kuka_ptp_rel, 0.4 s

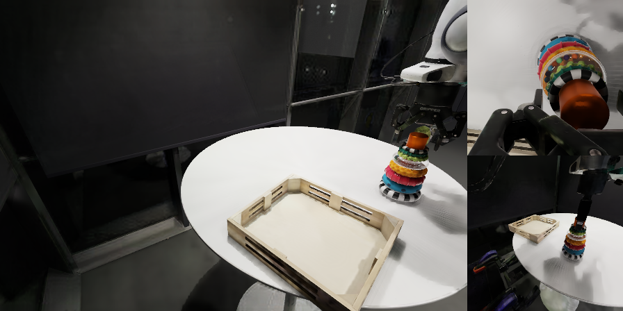R joints -18 9 3 -128 -1 137 -125, 519 -138 163, 0 1 -100, -93 -38 -1, 78. Camera 283 556 444, 77 -42 -47, -50 -87 -4

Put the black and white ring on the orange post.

PTP_REL {A1 -0.03, A2 -0.63, A3 0.04, A4 0.29, A5 0.03, A6 -0.97, A7 -0.03}
GRIP(78.6)
